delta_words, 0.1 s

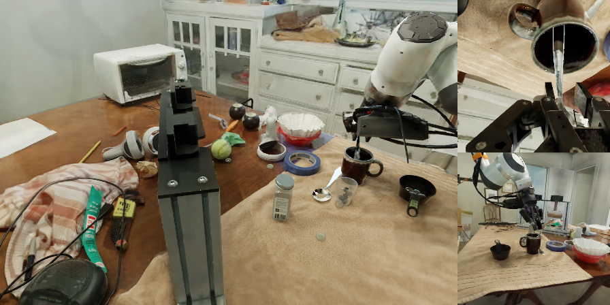R 353 371 691, 9 86 50, -98 0 19, 30. Camera 499, 0 52 86, 100 1 0

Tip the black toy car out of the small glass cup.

R left 11 up 23 near 37 tipaway 5 ccw 2 tipright 1 open 1
